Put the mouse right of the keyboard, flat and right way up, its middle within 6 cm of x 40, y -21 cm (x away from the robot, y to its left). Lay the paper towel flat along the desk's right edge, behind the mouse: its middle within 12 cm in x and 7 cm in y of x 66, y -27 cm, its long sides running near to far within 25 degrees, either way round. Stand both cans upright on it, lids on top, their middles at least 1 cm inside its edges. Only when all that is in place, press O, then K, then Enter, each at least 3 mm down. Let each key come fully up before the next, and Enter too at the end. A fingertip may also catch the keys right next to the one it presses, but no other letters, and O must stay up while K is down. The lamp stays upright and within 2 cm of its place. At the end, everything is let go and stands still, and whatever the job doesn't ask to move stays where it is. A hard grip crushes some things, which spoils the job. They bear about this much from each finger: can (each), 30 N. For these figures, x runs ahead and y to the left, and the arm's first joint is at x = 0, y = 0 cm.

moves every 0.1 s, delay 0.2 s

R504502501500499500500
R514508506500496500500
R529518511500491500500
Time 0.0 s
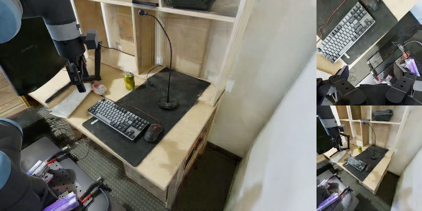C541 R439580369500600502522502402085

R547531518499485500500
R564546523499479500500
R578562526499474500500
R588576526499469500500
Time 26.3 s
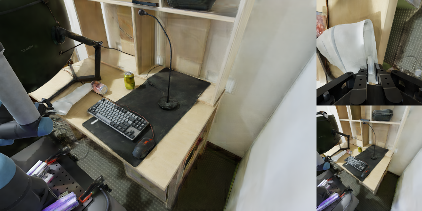C541 R357654417525571566475571433012

R498414493
R503414490
R508416487500502500490
R522422479500504500490
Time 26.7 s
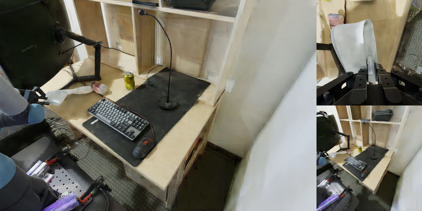C541 R357634416524571566475570433012

R535428473500505500490
R549434466501507500490
R558439460500508500490
R547456467500506500490
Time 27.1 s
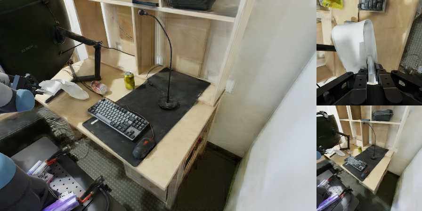C541 R362615412527571565473570434012

R549458465500507500490
R551459463500507500490
R557455460500508500490
R562451457500509500490
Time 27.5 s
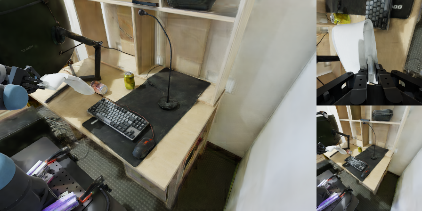C541 R377602403531571563469571436011

R548462465500507500490
R549462464500507500490
R551460463500507500490
R556455462500508500490
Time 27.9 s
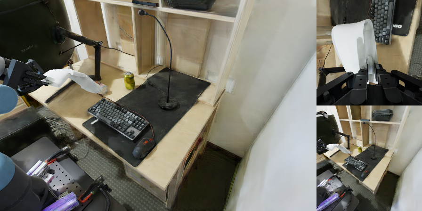C541 R389593395535571561465570438011

R559452460500508500490
R551458465500507500490
R541464471501506500490
R526476480501504499490
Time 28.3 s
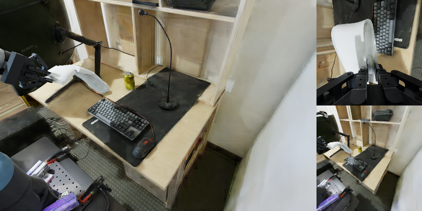C541 R403582386538571559461570440011

R515484488
R508491493
R504495496
R501497498
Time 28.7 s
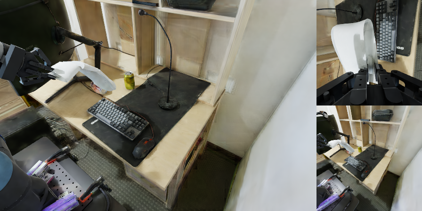C541 R409577381540571558459570442011

R500498499
R500498499
hold
hold
